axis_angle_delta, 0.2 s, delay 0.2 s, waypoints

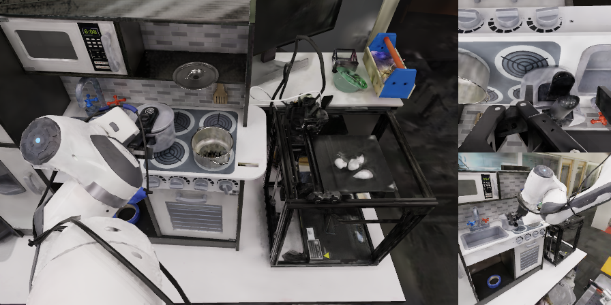R 596 206 634, 59 -6 -80, 8 100 -2, 68. Camera 94 -45 1249, 64 1 -77, 3 -100 1

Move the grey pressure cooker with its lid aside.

position: 2.8 0.6 1.9; rotation: 0.14 -0.58 -0.80 4.9; gripper: 6.8
